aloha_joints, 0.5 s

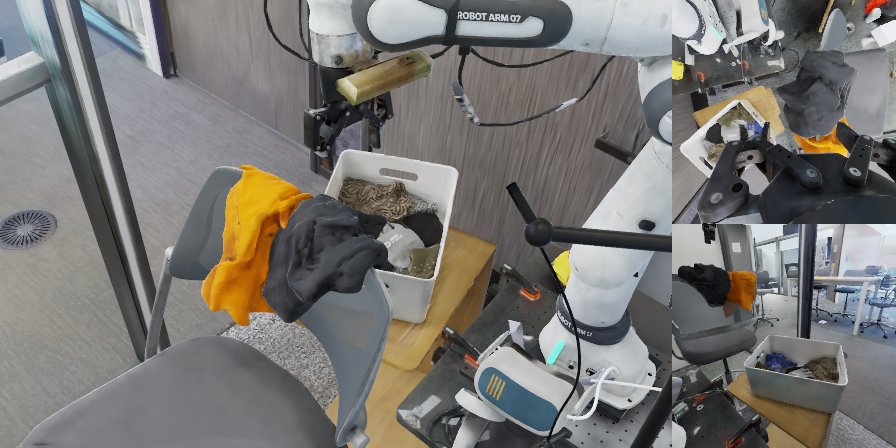R joints 6 -14 26 -101 13 82 42, 341 301 623, -18 5 -98, 17 99 2, 88. Camera -250 959 1378, 48 -51 -71, -72 -69 0
[0.109, -0.240, 0.453, -1.770, 0.233, 1.429, 0.729, 1.00]

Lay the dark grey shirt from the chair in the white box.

[0.130, -0.110, 0.503, -1.632, 0.221, 1.378, 0.822, 1.00]
